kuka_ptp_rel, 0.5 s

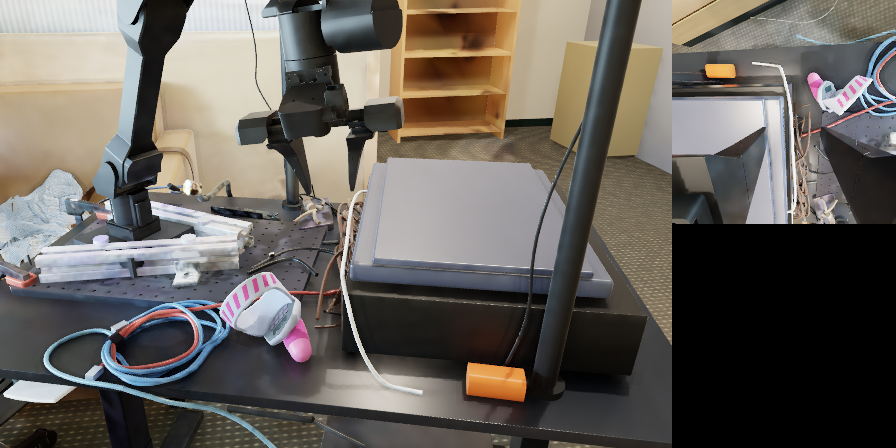R joints -5 115 113 -80 -1 64, 411 -33 231, 15 1 -99, -92 -36 -15, 49. Camera 720 -547 459, -46 78 -43, 86 50 0

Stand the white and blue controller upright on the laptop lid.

PTP_REL {A1 -11.50, A2 0.87, A3 -3.62, A4 -5.11, A5 -4.07, A6 11.12}
GRIP(50.1)
